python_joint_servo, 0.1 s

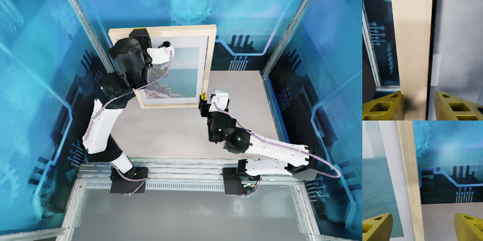R joints 72 59 58 3 73 0, 230 -111 418, 100 0 1, 0 -100 -5, 56. L joints -51 93 142 -47 -52 89, 310 133 622, 100 3 2, 2 -2 -100, 27. Camera -184 0 955, 49 2 -87, 1 -100 -2
right.servo_j([1.253, 1.031, 1.021, 0.057, 1.267, 0.004])
right.gripper.move(0.056)
left.servo_j([-0.882, 1.626, 2.477, -0.820, -0.907, 1.560])
left.gripper.move(0.027)

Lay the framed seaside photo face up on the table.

right.servo_j([1.262, 1.052, 1.008, 0.069, 1.293, -0.017])
right.gripper.move(0.055)
left.servo_j([-0.900, 1.667, 2.484, -0.797, -0.891, 1.559])
left.gripper.move(0.000)
